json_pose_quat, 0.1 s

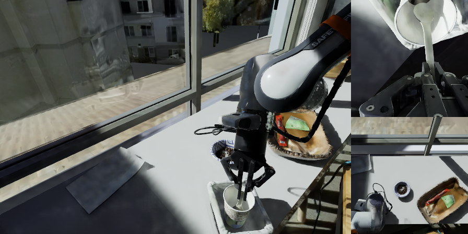R 379 223 190, -14 50 -85, -97 -23 2, 10. Camera 318 566 648, 50 -66 -55, -82 -57 -5
{"arm": {"position": [0.379, 0.223, 0.190], "rotation": [0.160, -0.755, 0.598, 0.219], "gripper": 0.010}}

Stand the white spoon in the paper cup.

{"arm": {"position": [0.383, 0.215, 0.171], "rotation": [0.161, -0.756, 0.601, 0.205], "gripper": 0.000}}
